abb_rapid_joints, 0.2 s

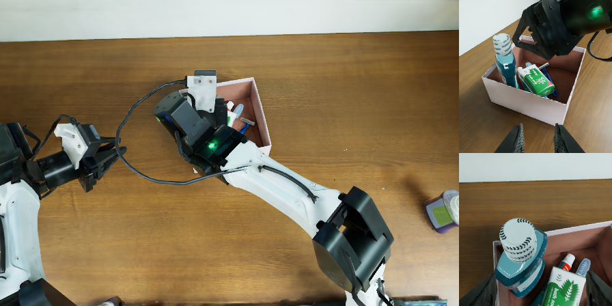R joints 47 117 96 -24 39 32, 447 69 189, 84 -3 -55, -3 -100 1, 57. L joints 25 84 62 -48 69 71, 328 229 232, 51 -79 -34, -84 -54 -1, 20. Camera 39 35 907, 37 -2 -93, -4 -100 1
T_ROB_R: MoveAbsJ [46.8,116.6,95.5,-24.0,39.2,32.2], vmax, fine, tool0;
T_ROB_R: g_MoveTo 56.9;
T_ROB_L: MoveAbsJ [25.5,84.3,62.0,-48.5,69.1,70.9], vmax, fine, tool0;
T_ROB_L: g_MoveTo 20.2;

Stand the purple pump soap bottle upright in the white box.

T_ROB_R: MoveAbsJ [45.4,101.4,79.8,-23.6,38.0,31.7], vmax, fine, tool0;
T_ROB_R: g_MoveTo 57.7;
T_ROB_L: g_MoveTo 19.5;
